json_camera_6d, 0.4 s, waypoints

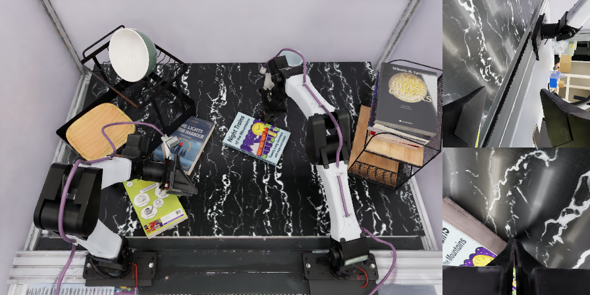R 153 -99 1164, -29 30 91, 95 -4 31, 0. L -88 123 950, 95 18 26, 29 -23 -93, 67. Camera 975, -1 -50 -86
{"right": {"position": [0.153, -0.099, 1.164], "rotation": [-0.133, -0.952, 0.274, 0.949, -0.043, 0.312], "gripper": 0.000}, "left": {"position": [-0.088, 0.123, 0.950], "rotation": [0.106, -0.956, 0.274, 0.293, -0.234, -0.927], "gripper": 0.067}}

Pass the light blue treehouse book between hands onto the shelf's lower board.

{"right": {"position": [0.124, -0.061, 1.132], "rotation": [-0.197, -0.922, 0.333, 0.950, -0.095, 0.299], "gripper": 0.000}, "left": {"position": [-0.088, 0.123, 0.950], "rotation": [0.106, -0.956, 0.274, 0.293, -0.233, -0.927], "gripper": 0.067}}
